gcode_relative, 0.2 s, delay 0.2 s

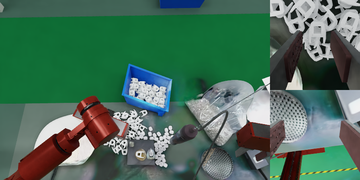R 396 -302 100, -26 5 -97, -20 -98 0, 59. L 493 175 56, 0 0 -100, -39 -92 0, 31. Camera 371 68 739, 38 1 -92, -1 -100 -1

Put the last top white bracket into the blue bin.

T1 G91 G1 X0.0 Y0.0 Z0.0 A0.0 B0.0 C0.0 S59.7
T2 G91 G1 X1.1 Y-2.4 Z-5.5 A0.0 B0.0 C0.0 S30.3
